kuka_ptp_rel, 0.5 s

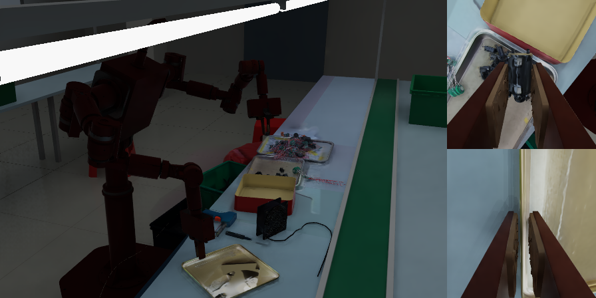R joints 3 48 5 -69 68 72 -24, 509 -477 15, 15 -11 -98, 80 -57 19, 6. L joints -13 86 -38 -70 -65 100 0, 546 186 244, 20 -28 -94, -82 -57 0, 14. Camera 1024 -1678 861, -32 88 -34, 94 34 0

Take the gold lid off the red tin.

R: PTP_REL {A1 0.06, A2 0.07, A3 0.06, A4 0.10, A5 0.03, A6 -0.01, A7 0.07}
R: GRIP(27.0)
L: GRIP(0.0)
